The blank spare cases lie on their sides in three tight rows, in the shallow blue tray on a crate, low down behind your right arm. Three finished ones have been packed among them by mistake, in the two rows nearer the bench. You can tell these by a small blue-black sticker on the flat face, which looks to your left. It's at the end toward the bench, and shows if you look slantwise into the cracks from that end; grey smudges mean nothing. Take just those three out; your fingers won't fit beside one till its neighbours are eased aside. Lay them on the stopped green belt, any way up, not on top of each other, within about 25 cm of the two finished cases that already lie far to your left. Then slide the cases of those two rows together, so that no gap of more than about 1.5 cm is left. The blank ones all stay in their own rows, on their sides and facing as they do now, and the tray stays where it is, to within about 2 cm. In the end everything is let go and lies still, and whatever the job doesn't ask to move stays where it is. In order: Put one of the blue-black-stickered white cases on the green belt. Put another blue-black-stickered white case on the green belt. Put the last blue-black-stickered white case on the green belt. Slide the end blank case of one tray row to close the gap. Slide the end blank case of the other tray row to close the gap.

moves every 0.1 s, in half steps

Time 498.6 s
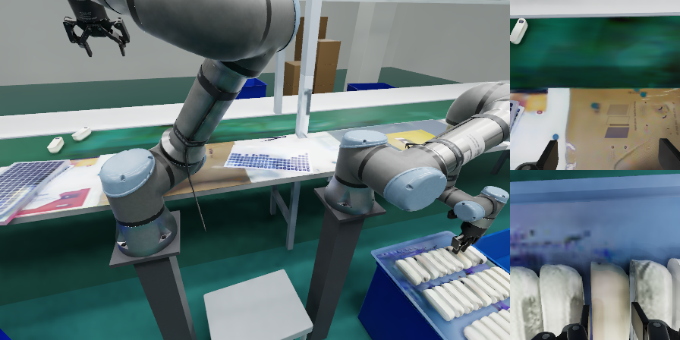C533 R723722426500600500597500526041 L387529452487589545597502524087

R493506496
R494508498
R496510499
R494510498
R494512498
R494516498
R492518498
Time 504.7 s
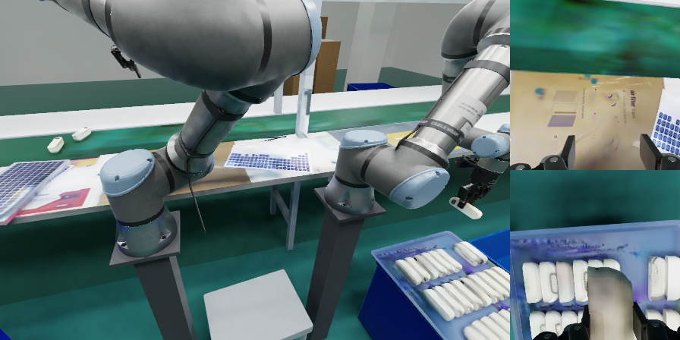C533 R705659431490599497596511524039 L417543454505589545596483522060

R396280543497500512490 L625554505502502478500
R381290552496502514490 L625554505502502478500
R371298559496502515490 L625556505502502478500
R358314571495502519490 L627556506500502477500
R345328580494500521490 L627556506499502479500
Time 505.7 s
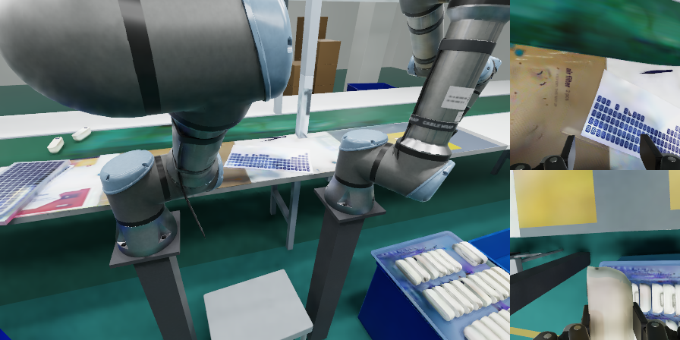C533 R661609455469595492592532522039 L454559456525585546590462520060

R288432600493500527490 L627556506500502477500
R280444590493500525490 L627556504500502477500
R275452580493500525490 L627556504500502477500
R269462568494500523490 L627556504500502477500
R266468559494500523490 L625556504500502477500
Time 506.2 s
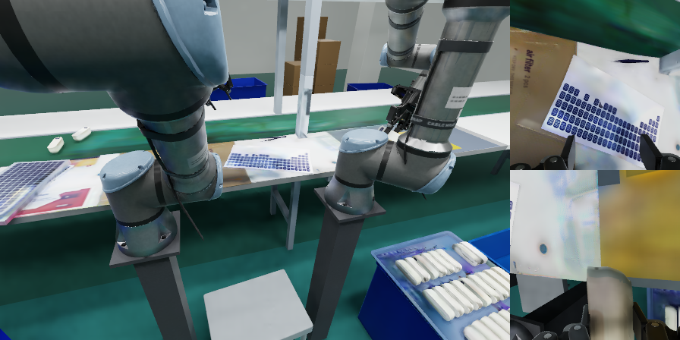C533 R628601469456589489587545521039 L473567457535581546585452519060

R262474548494500523490 L625556504500502477500
R259480539494500523490 L625556504502502478500
R257486528494500521490 L625556504502502478500
R257490522496500522490 L625556504502502478500
R257494513496500522490 L625556504500502477500
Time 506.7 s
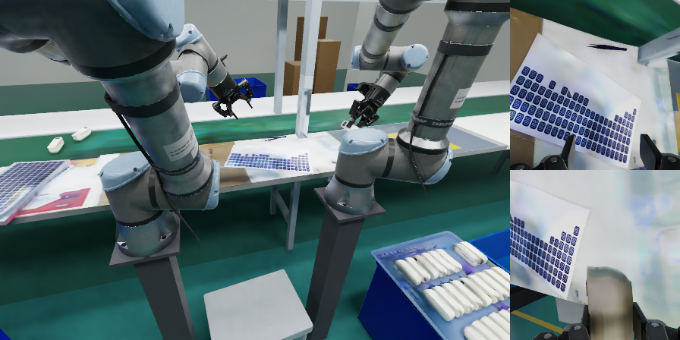C533 R592598476446583487581556519039 L491575458545576546579442518060

R256498507496500522490 L625556504500502477500
R256500501495500519490 L621552503499502479500
R256502499495500519490 L615550501501502480500
R258502495495500519490 L603546502500502484500
R259502495495500519490 L591542501500502484500
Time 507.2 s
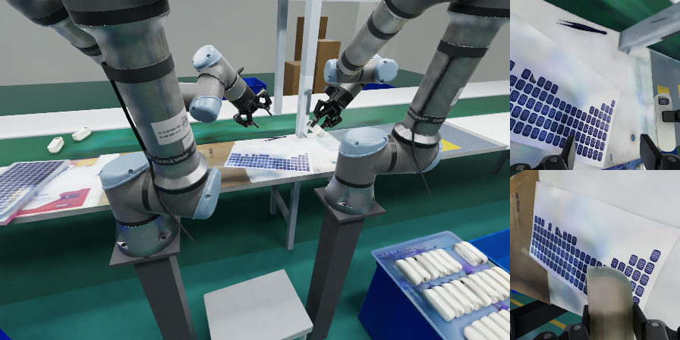C533 R555599477438577485575564518039 L509583459553571546573434517060

R280502495495500519490 L574534501499502487500
R301502494495498517490 L562528500501500490500
R345504491496498514490 L548522500500500492500
R382504492497498510490 L537516501500500494500
R425502493498500506490 L524510502
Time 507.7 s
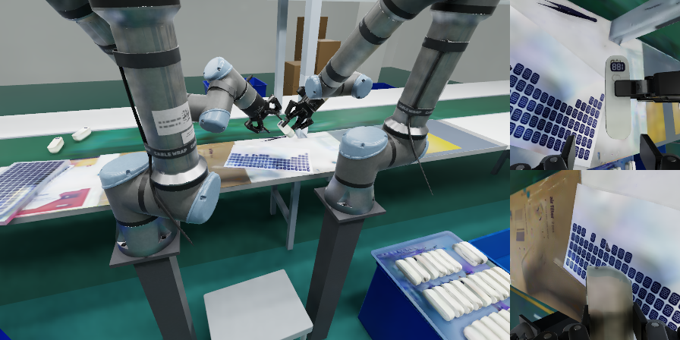C533 R528599477432572484569570517039 L518587459557568546569430517060

R456502495 L514506502
R476502496 L508502502
R488502497 L504500501
R494502498
hold
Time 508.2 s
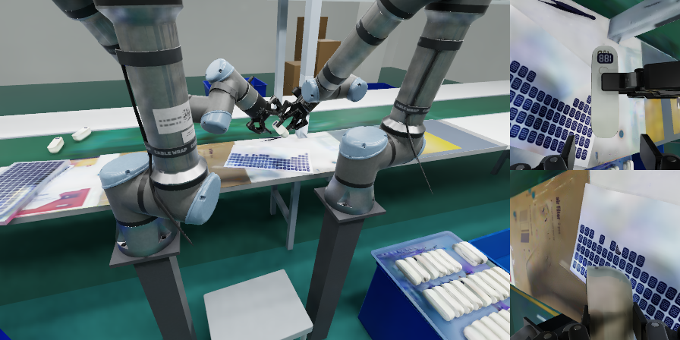C533 R524599477431571484569571517039 L519588459558568546569430517060

hold
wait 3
L509510506
L515520514
L535542532
L550562546
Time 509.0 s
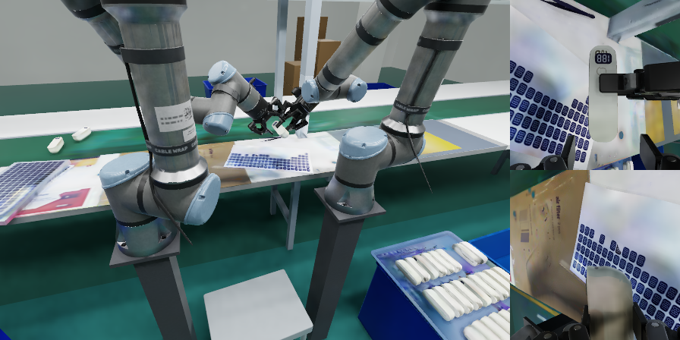C533 R524599477431571484569571517039 L521590461558568546569429517060

L552564547
L549562544
L536544530
L522530518
L512516509502500501460
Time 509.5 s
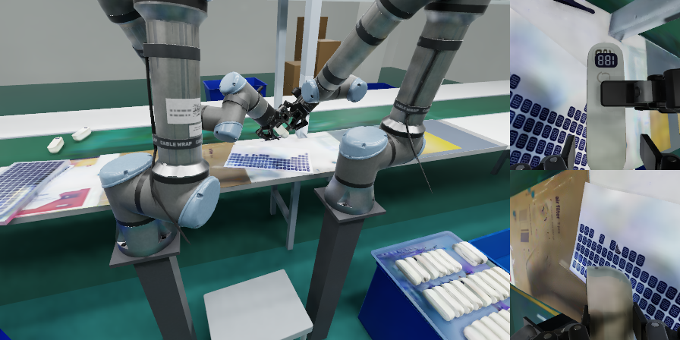C533 R524599477431571484569571516039 L528597466558567546569429517060

L505508505502500501460
L501504502502500501460
hold
L500502500500500500460
L500500500500500500466
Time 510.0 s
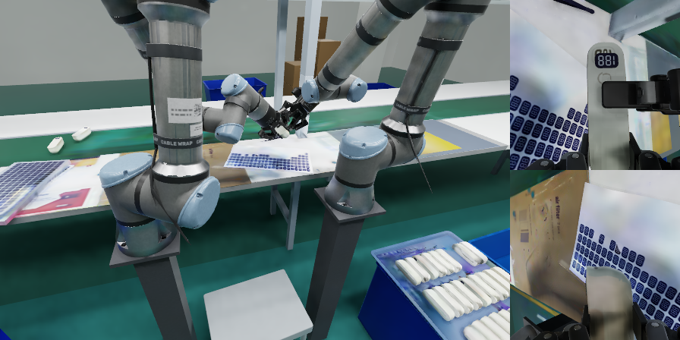C533 R524599477431571484569571516039 L528598467558567546569429517034

L500500500500500500466
L500500500500500500466
hold
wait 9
R500498500499500502519
R500498500499500502519
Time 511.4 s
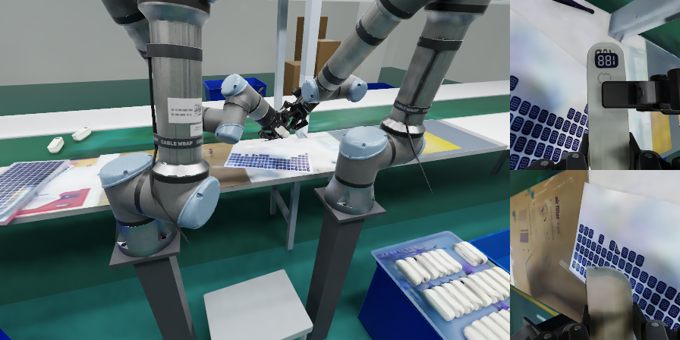C533 R524599477431571484569571516039 L528598467558567546569429516034

R508490500499500502519
R516482502500500500519
R539464508500500500519
R563444512500500500507
R596444513501498498500
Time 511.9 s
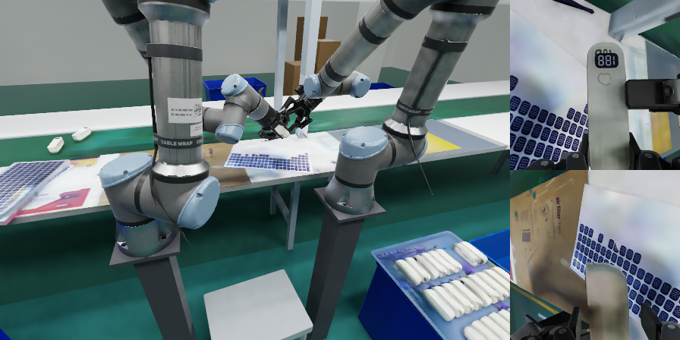C533 R528596478431571483569571516058 L528598467558567546569429516034

R622450509502498494500
R658466504503498490500 L487498501
R684480498503500488500 L475496502499500504490
R706490494505500487500 L441492505498500508490
R720496489506500485500 L411488510497500512490
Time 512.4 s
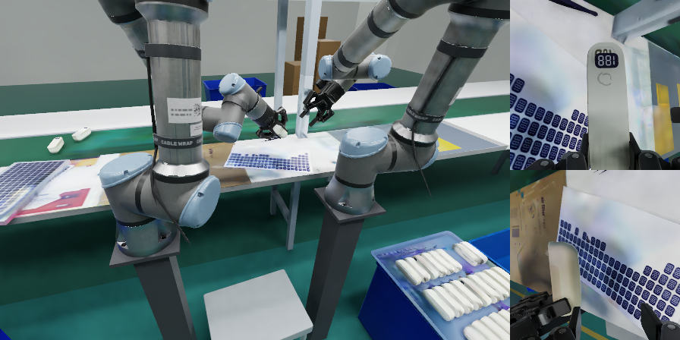C533 R552592479435574484572567517058 L525598467557568546570430517034

R729498487506498485500 L366482515496500515490
R733500486504498485500 L330478518495500519490
R734506482502498484500 L300476521494500523490
R734508480502498484500 L283476522493500525490
R733514472503498482500 L273478524493500527490
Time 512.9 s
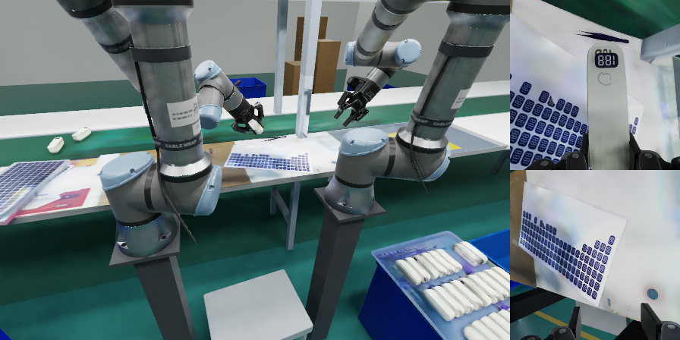C533 R586592477441579486577561519058 L499595471549575544577439519034

R732518465505498483500 L268480525493500527490
R729524454505498483483 L266484524493500527490
R728530443505500481483 L266484526493502527490
R722538432505500481483 L265486528495502528490
R719544420504500478490 L265488530495502528490
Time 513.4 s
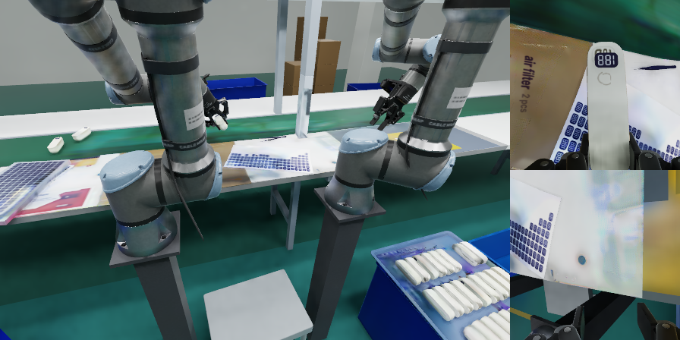C533 R621595471449585488583552521046 L464593475538583541585451521034

R710552406504498478489 L263490531495500526490
R703558396504498476500 L262492533494500523490
R692568380504498476500 L262496533494500523490
R682576372507498475500 L263500536494500521490
R669592366507498475500 L263504536494500521490
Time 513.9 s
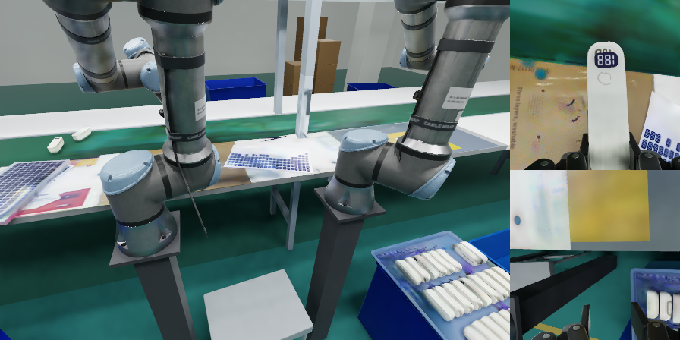C533 R651604455460591490588541523041 L429592481527588538590463522034

R657608363507498475500 L263506538494500521490
R639632364505498474500 L263510538494500521490
R622650371505500474500 L262512540495500519490
R603670380505500474500 L262514540495500519490
R584686390505500474500 L262516542495500519490
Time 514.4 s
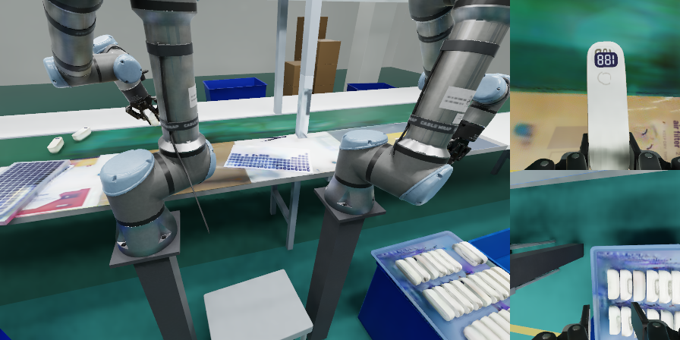C533 R672624436473596493593528525041 L393593487517592536594473523034

R565700401507498475500 L262518542494502521490
R548710411506498477500 L263520544494502521490
R530716423506498477500 L263520544494502521490
R516722432504498478500 L263522544494500521490
R506724437504500478500 L263522544494500521490
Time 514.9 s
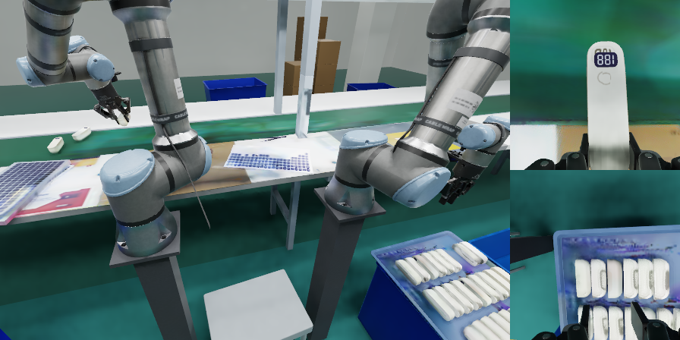C533 R680656424485599497595515526041 L358596493507594533596484523034

R499726442504500478500 L263522544494500521490
R496728445506500479500 L263524544496500522490
R495728447506500479500 L263528544496500522490
R494726453505498483500 L271546540497500520490
R492726459504498485500 L279564538495500517490
